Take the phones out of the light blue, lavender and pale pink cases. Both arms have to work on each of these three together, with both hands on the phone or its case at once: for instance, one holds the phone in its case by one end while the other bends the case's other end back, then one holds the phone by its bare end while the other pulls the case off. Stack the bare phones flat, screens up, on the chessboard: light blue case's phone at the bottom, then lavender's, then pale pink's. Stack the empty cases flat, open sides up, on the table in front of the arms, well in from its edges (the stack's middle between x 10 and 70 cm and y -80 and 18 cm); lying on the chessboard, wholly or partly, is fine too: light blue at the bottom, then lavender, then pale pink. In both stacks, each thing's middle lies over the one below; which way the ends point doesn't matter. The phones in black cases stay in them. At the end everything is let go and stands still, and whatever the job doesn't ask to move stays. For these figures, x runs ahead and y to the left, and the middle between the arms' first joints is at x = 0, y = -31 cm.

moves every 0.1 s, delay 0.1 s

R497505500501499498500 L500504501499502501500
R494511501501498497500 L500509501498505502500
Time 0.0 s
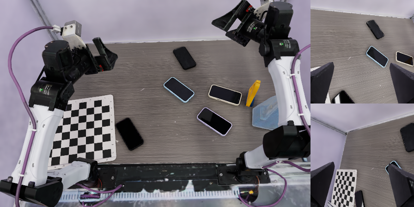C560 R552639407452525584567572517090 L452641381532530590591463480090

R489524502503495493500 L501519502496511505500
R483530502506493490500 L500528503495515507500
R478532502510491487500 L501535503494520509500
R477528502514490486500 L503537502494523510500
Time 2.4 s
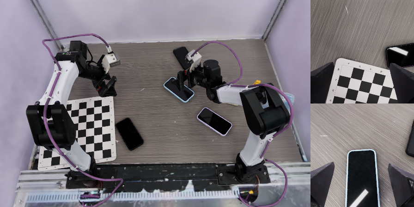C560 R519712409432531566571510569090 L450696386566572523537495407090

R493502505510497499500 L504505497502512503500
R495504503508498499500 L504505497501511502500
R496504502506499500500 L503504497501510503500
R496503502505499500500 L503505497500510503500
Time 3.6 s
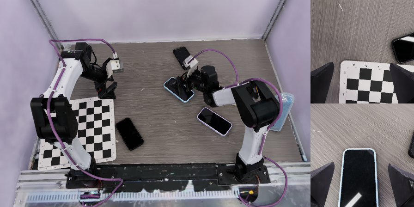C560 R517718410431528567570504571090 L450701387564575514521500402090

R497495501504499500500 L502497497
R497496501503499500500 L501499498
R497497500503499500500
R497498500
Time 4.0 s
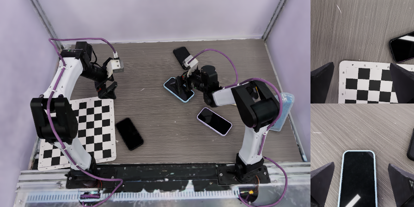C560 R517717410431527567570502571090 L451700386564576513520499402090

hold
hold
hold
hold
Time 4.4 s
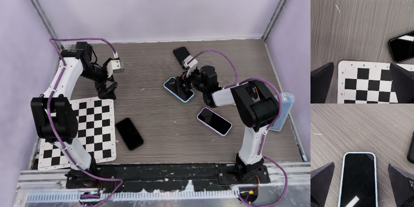C560 R516717410430525567570501572090 L451701386564576512520498402090

hold
R499506501
R497510502
R494518503
R491522505
R491520506
R491515508
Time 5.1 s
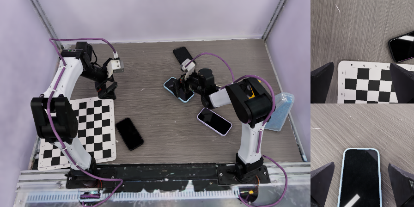C560 R515725410430528566569502572090 L451701386564576512520498402090

R494507509503501502500
R495501510504502502500
R496498510504501503500
R496497509504501502500
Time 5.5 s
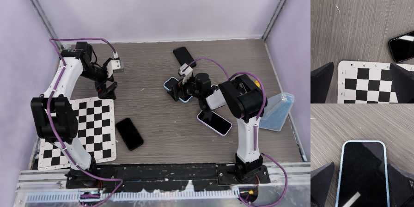C560 R513732410431529566569502572090 L451701386564576512520498402090

R497495509503501502500
R497495508503501502500
R497497507502501502500
R497500507
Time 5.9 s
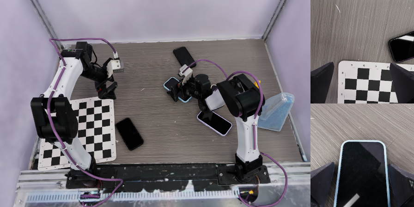C560 R513733410430528566569501572090 L451700386564576512520499402090

R498503506
R498503506
R499502505
R499503504
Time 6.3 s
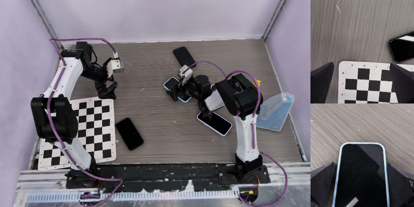C560 R513733411430525567569500572090 L451700386564575512520499402090

R499503503
R499503503
R499503503
R500503503
R500503501
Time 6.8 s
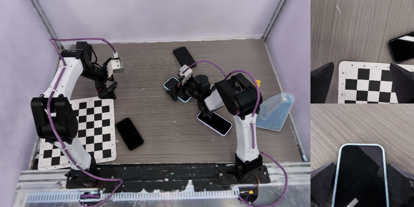C560 R512733412430524567569500572090 L451700386565575512520499402090

R500502500
R501502499
R501503499
R501502498
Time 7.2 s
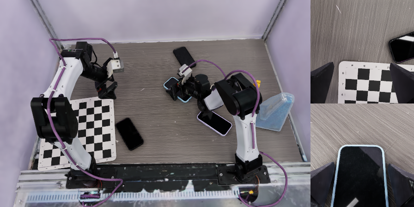C560 R512733412430525567569501572090 L451700386565575512520499402090

R501502498
R501502499
R501502499
R501502499
R501503498499500500470
R501502499499500500470
R501502498499500500478
R501502498499500500486
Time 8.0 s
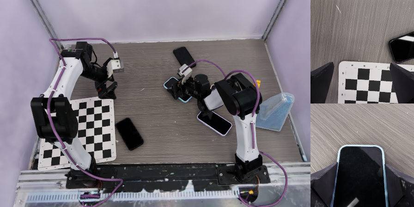C560 R512733413430525567570501572075 L451700386565575512520499402090

R501502498499500500486
R501502498499500500486
R501498498
R501493498
R501478499
R501464498
R500463499
R496450502504499502490
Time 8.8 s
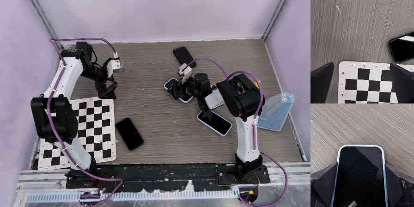C560 R513732411431531566570503572075 L451700386565575512520499402090

R492436505508497503490
R490437508511497505490
R477434507514491507490
R465435504516484509490
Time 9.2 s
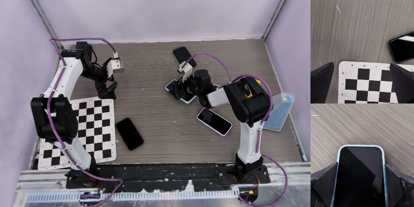C560 R514729408432538563570507571075 L451700386565575512520499402090

R452440497516477510490
R445440492517472511490
R442442489518470512490 L499501500
R442447488517469512490 L499502500
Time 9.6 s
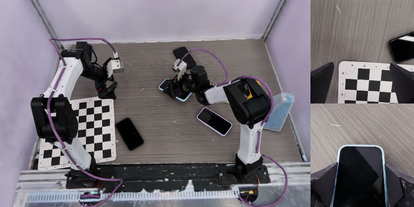C560 R504723405421535551557510581075 L451700386565575512520499402090

R443454486516469512490 L498503500
R444460484514468511490 L497504500
R446463482514469511490 L496505500
R448462482514469511490 L496506500
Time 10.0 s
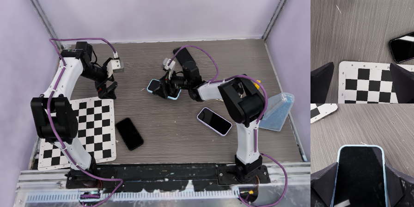C560 R490718400409527530534512593075 L451700386565575512520499402090

R452461483514471512490 L496507500
R456462484513473511490 L496508499
R463464486512476511490 L495509499
R468467488512479510490 L495510498
